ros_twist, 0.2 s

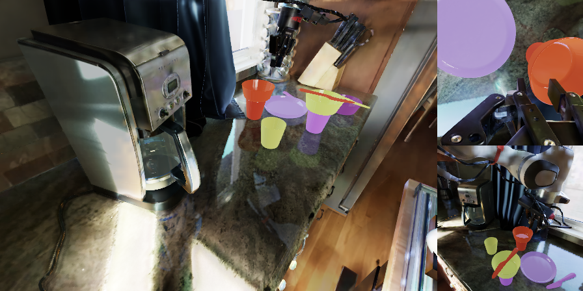R 633 -200 198, 5 20 -98, 9 98 20, 32. Camera 270 537 428, 52 -60 -61, -75 -66 1

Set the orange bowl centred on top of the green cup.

twist: {linear: {x: 0.005, y: 0.001, z: -0.001}, angular: {x: 0.01, y: 0.01, z: 0.01}}
gripper: {position: 0.032}
